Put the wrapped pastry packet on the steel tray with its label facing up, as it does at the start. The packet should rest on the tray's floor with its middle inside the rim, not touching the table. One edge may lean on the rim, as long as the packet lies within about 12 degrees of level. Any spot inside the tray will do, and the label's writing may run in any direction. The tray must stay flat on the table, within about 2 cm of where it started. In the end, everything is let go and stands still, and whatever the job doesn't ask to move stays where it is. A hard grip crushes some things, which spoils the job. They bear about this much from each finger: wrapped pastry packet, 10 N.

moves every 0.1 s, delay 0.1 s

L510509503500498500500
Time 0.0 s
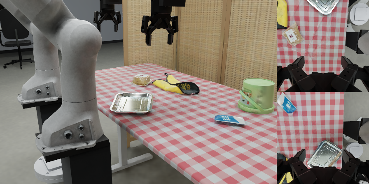C518 R520537501495600499413496450085e421449441 L459535609499600496416497446085e360448550

L519519506500495500500
L529529509500492500500
L534537510500491501500
L538541509500490502500
L530532506499492502500
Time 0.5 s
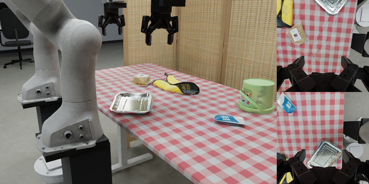C518 R520537501495600499413496450085e421449441 L464540611501600498418500443085e365446553

L531531506499491501500
L532531508499491501500
L535534510499489500500
L528528507499491501500
L529531508499491501500
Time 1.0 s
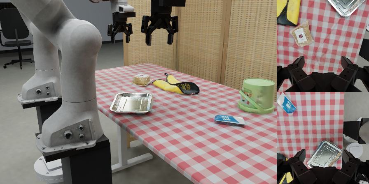C518 R520537501495600499413496450085e421449441 L475552615500600499424500435085e380442561

L531533509499491501500
L535536510499490501500
L528530508499492501500
L529533508499491501500
L530536509499491501500
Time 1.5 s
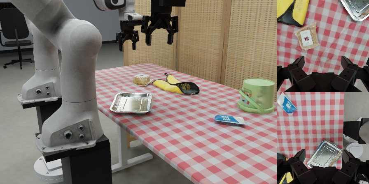C518 R520537501495600499413496450085e421449441 L485562618500600500430500428085e394441569

L532539510500490501500
L526533509500492501500
L526536509500492501500
L524536510501492501500
L524536510501492501500
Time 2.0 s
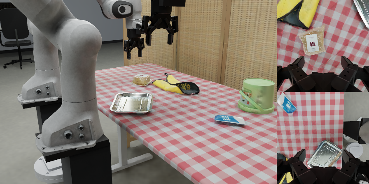C518 R520537501495600499413496450085e421449441 L493572620501600499437500423085e406443576

L522534509501492501500
L517527506501494501500
L514523505501495501500
L512520503501496501500
L510518503501497501500
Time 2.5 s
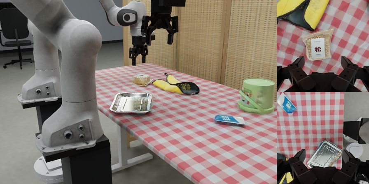C518 R520537501495600499413496450085e421449441 L499583623501600500443500418085e416447582

L509517502
L508516501
L508515501501498501500
L508515501
L508515501501497501500
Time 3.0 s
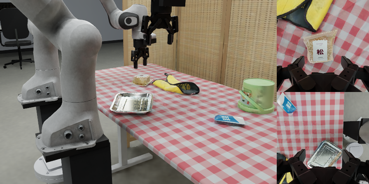C518 R520537501495600499413496450085e421449441 L501587624500600500445500417085e420449584

L507512500
L506510500
L505507499
L504506499
L503505499
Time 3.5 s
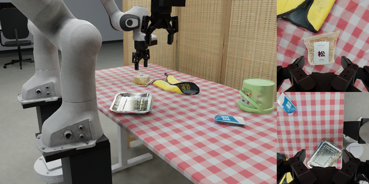C518 R520537501495600499413496450085e421449441 L502589624500600500446500416085e422450585

L503506499
L503505499
L502504500
L501502501
hold
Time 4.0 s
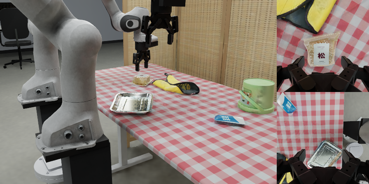C518 R520537501495600499413496450085e421449441 L503590623499600501446500416085e423451586

hold
hold
hold
hold
hold
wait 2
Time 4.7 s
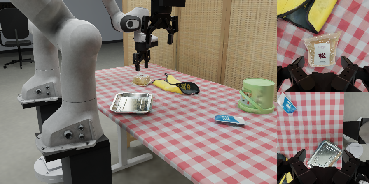C518 R520537501495600499413496450085e421449441 L503590624499600501447500415085e424451586

hold
L498508500
L497516501
L497525501
L497532500
L497536499
L498536498
L499533498
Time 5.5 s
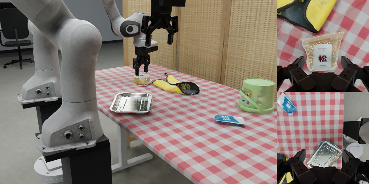C518 R520537501495600499413496450085e421449441 L502598625499600501446500416085e428454589

L500529499
L501523500
L502517500
L503511501500500500492
L503507501500500500492
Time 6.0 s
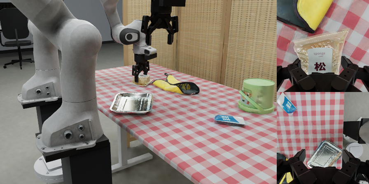C518 R520537501495600499413496450085e421449441 L501607624499600501446500416084e433458592

L503504501500500499494
L502504500
L502504500
L502504500
L501504500
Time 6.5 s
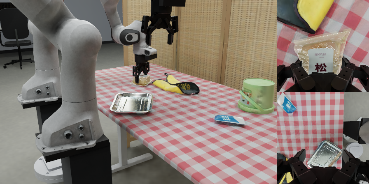C518 R520537501495600499413496450085e421449441 L502607624500600501446500416077e433459592

L501503500
L501503500
L501503500
L501500500
L501496500
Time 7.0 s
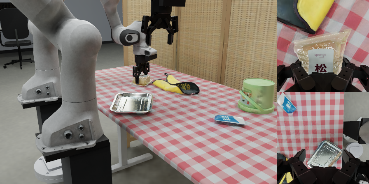C518 R520537501495600499413496450085e421449441 L502608624500600501446501416077e433459592

L501488500
L501481500
L499471496
L497461492
L494457484
L491456478
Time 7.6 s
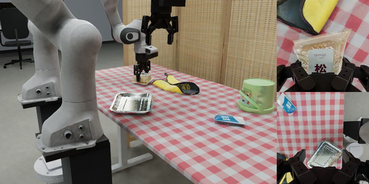C518 R520537501495600499413496450085e421449441 L504605625501600502446502416077e433458591

L489465479
L487475482498499502500
L486483486498498502500
L486487490498498503500
L487489491498498502500
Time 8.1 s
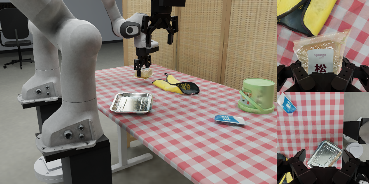C518 R520537501495600499413496450085e421449441 L504597622502600502445503417077e428454587

L489488491498498502500
L491488492
L494490494
L496494497
L499498499
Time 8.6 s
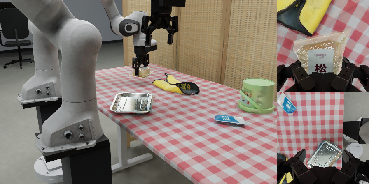C518 R520537501495600499413496450085e421449441 L502594619500600500446500416077e425452586

hold
L501503500
L502503501
L502503501
L502503501
L502503501
L502503501
L503503501
L503502501
L503501502
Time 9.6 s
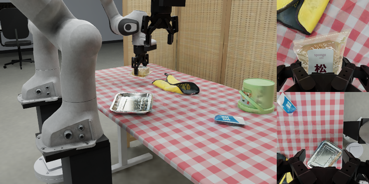C518 R520537501495600499413496450085e421449441 L501594619499600500446500416077e424451585

L504500502
L504500502
L503500501
hold
hold
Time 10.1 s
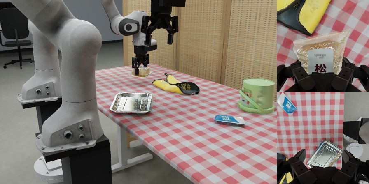C518 R520537501495600499413496450085e421449441 L501594619499600500446500416077e425452586

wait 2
L498498487
L496497473
L493496459
L489495450
L485493447
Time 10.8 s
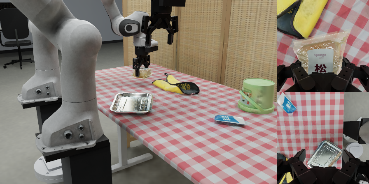C518 R520537501495600499413496450085e421449441 L503595612499600499445499416077e425451584

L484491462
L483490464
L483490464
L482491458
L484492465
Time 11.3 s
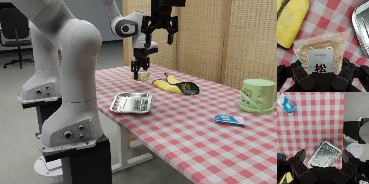C518 R520537501495600499413496450085e421449441 L501594596499600499445499416077e423449579

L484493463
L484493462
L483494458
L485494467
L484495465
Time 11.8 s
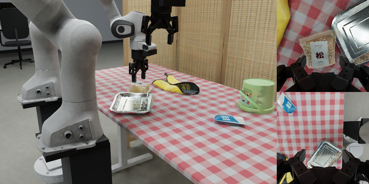C518 R520537501495600499413496450085e421449441 L499594581499600499445499416077e420448574

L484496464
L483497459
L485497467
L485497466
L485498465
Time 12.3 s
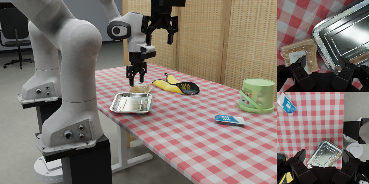C518 R520537501495600499413496450085e421449441 L496594566499600499445498416077e419447570

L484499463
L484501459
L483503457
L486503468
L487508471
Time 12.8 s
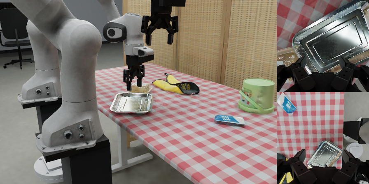C518 R520537501495600499413496450085e421449441 L494595550499600499446498416077e419447566

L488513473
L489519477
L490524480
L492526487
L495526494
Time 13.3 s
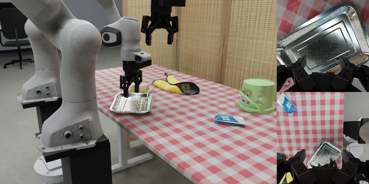C518 R520537501495600499413496450085e421449441 L491599539499600499446499416077e423448564

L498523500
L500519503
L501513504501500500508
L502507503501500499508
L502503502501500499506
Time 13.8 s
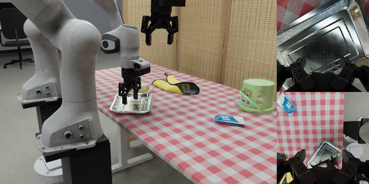C518 R520537501495600499413496450085e421449441 L490606538499600499446499416082e429452563

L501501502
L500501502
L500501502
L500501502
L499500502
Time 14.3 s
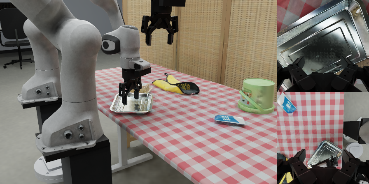C518 R520537501495600499413496450085e421449441 L490607538499600500446499416085e430452563

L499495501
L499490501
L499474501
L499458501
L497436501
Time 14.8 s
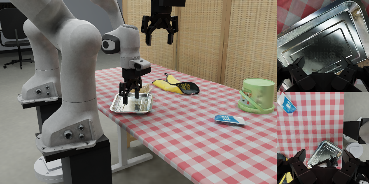C518 R520537501495600499413496450085e421449441 L491606538500600500446500416085e429452563

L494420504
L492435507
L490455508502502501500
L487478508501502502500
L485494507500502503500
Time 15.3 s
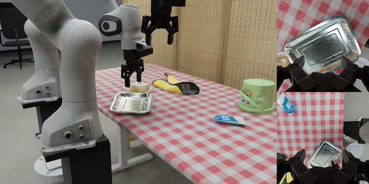C518 R520537501495600499413496450085e421449441 L494585537502600501448502415085e411444562

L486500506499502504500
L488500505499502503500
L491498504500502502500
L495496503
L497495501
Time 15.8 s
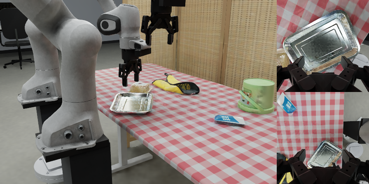C518 R520537501495600499413496450085e421449441 L490585539500600500447500415085e408444562

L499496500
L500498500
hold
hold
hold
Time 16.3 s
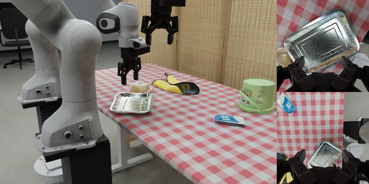C518 R520537501495600499413496450085e421449441 L490584539500600501446501416085e406443561

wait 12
L502500499
L502499499
L505500511
L509502523500499500500
L512503537
L514505545500499500500
L515506547500499500500
L515506547
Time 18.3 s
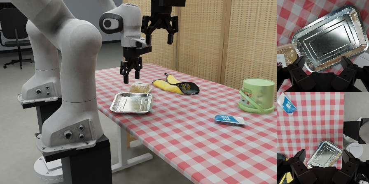C518 R520537501495600499413496450085e421449441 L492585549499600500449500414085e408443563

L516507546500500499500
L516507544500500499500
L516507544500500499500
L515507540501500499500
L514506536
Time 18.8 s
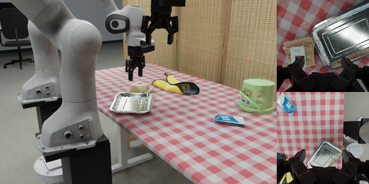C518 R520537501495600499413496450085e421449441 L495587565499600500451499413085e412444567

L513506529501501499500
L510504520
L509504516
L508504513500501499500
L508503513
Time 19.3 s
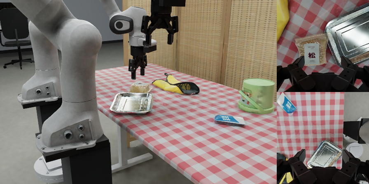C518 R520537501495600499413496450085e421449441 L498588576498600500453499412085e415445571

L508503512
L507503512
L507503511
L507503510
L506503509
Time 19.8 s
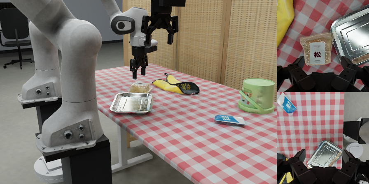C518 R520537501495600499413496450085e421449441 L499589581498600500453499411085e417446572

L506502506
L505501504
L504501502
L504500502
L504500502
L504500502
L503500502
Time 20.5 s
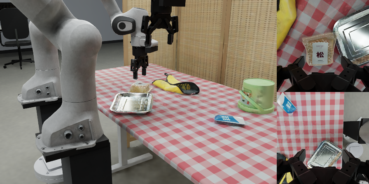C518 R520537501495600499413496450085e421449441 L500590582499600500453499412085e418447573

L502501501
hold
hold
hold
hold
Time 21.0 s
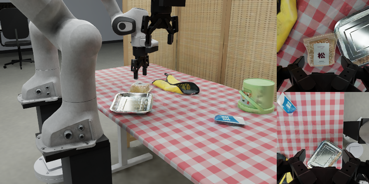C518 R520537501495600499413496450085e421449441 L501590583499600500452500412085e418447573

hold
L499507500
L499515501
L498523501
L498529501
L498531501
L498531501
L499528500
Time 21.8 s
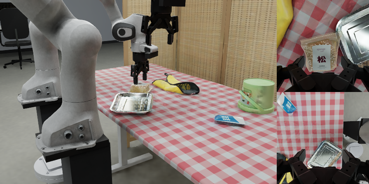C518 R520537501495600499413496450085e421449441 L501598583500600500450500413085e425450576

L501524500
L502518499
L503514499501497500500
L502508498501497500491
L502504498501497500491
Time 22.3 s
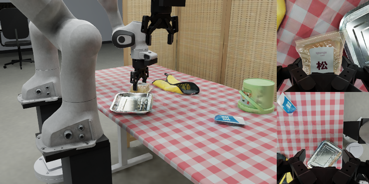C518 R520537501495600499413496450085e421449441 L500606584499600499450499414083e431453578

L502501497501497500493
L501500497501497500500
L501501497501497500500
L501501497501497500500
L501501497
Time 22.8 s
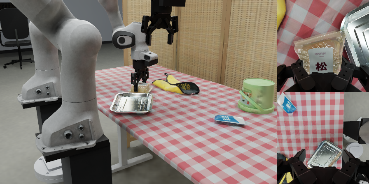C518 R520537501495600499413496450085e421449441 L500606584499600500450499413075e432454578

L500500497
L500501498
hold
L499498501
L499495501
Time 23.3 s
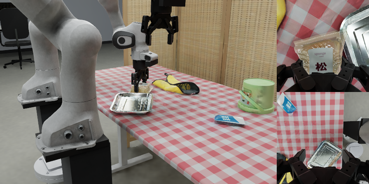C518 R520537501495600499413496450085e421449441 L501606583500600500452500412075e432454577

L499488501
L499480501
L498473497
L496466494
L492464487
L489464481
L487472483
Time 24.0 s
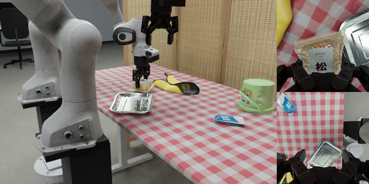C518 R520537501495600499413496450085e421449441 L503600582501600501451502413075e428452576

L486480487
L486487492
L486491496
L487492497
L488492497
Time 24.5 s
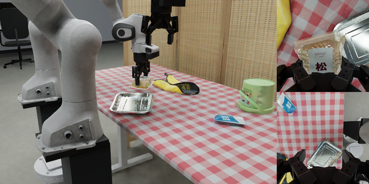C518 R520537501495600499413496450085e421449441 L503597579501600502451502413075e424449574

L490492497
L493493499
L496495500
L498498502
L500500503
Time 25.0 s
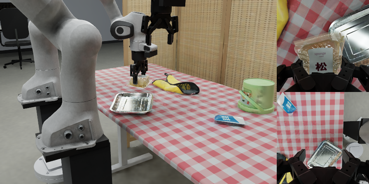C518 R520537501495600499413496450085e421449441 L499594578499600501453500412075e421448573

L501502502
L502503501
L502502500
L502502499
L502502499
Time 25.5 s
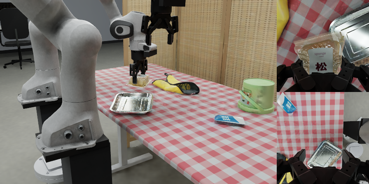C518 R520537501495600499413496450085e421449441 L499594579499600500452500412075e420447573

L502502500
L502502500
L502502500
L502502500
L502502500
L503501500
L503500500
L503500500
L502500500
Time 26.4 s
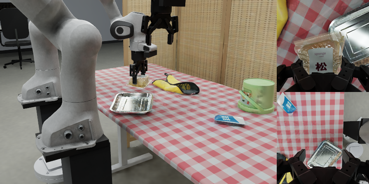C518 R520537501495600499413496450085e421449441 L499595578499600500452500412075e421448573

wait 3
L497500486
L494500471
L491500457
L487500448
L484499446
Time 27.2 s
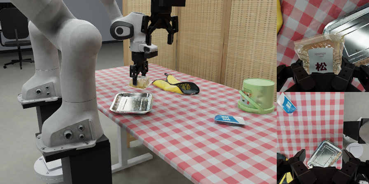C518 R520537501495600499413496450085e421449441 L499595572499600500450499413075e421448572

L486498462
L486497464501497498500
L486496465501497498500
L486496466501497498500
L485499462501498498500
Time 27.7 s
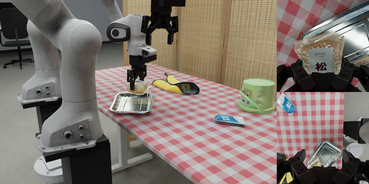C518 R520537501495600499413496450085e421449441 L497596556498600499450498413075e422448568

L485502460502498498500
L486509466502498498500
L487515472502498498500
L491521482
L493525491
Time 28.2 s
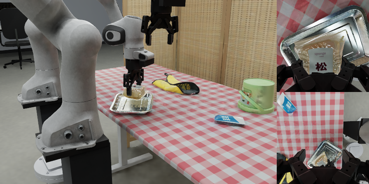C518 R520537501495600499413496450085e421449441 L494597543498600499451499413075e422448564

L495523497
L497520500
L499513501501499498509
L500507500501499498509
L501502499501499498507
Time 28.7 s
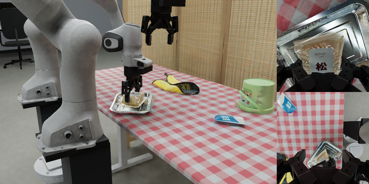C518 R520537501495600499413496450085e421449441 L492605541498600499451498413078e429451564

hold
hold
hold
hold
hold
